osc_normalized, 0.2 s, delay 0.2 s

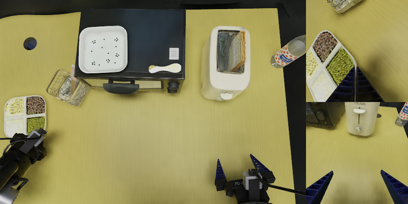R 247 -229 106, 81 11 -58, 16 -99 4, 103. L 333 471 19, 63 -4 -78, -56 -71 -42, 5. Camera 302 3 844, 18 5 -98, 1 -100 -5

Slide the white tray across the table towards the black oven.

[0.000, 0.000, 0.000, 0.000, 0.000, 0.000, -1.00, -0.110, -0.119, 0.006, 0.006, 0.002, -0.046, 1.00]
